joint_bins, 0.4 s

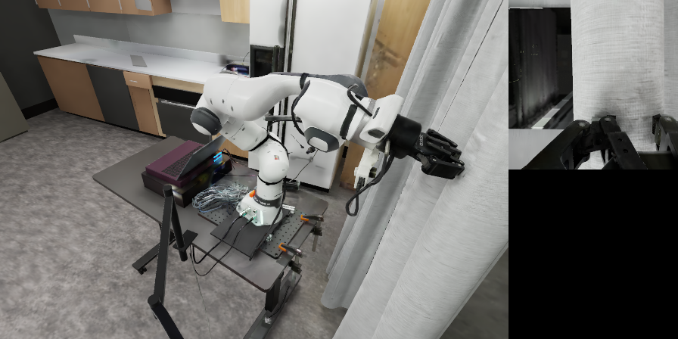R joints 42 -47 -54 -124 1 164 -38, -244 -569 668, 15 -96 -25, 99 16 0, 31. Camera -800 -475 956, 67 47 -58, 57 -82 0

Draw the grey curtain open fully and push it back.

145 126 108 150 128 115 116 0
